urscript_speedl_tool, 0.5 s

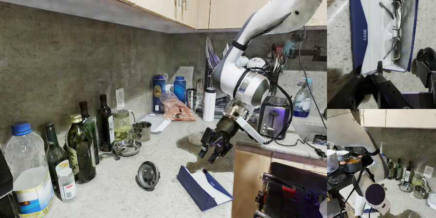R 158 380 594, -56 79 -26, -71 -62 -34, 55. Camera 474, 0 31 95, 100 -1 0

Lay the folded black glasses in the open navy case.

speedl(in_tool([0.001, 0.001, 0.002, 0.00, 0.00, 0.00]), a=5)
rq_move(97)
